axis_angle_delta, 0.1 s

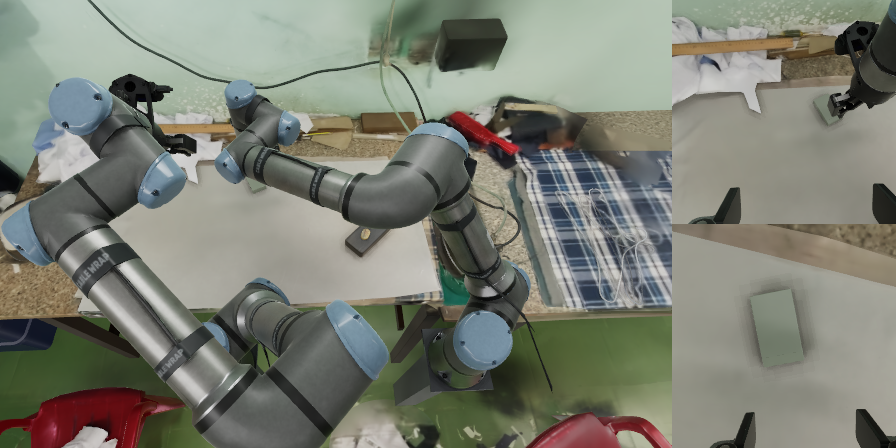R 558 228 130, 3 1 -100, 27 -96 0, 70. L 374 364 436, 48 2 -87, -1 -100 -3, 88. Camera -186 36 1078, 50 -3 -87, -4 -100 1

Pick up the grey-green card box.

right position: 0.8 3.1 -4.9; rotation: -0.37 0.89 0.27 2.3; gripper: 7.0
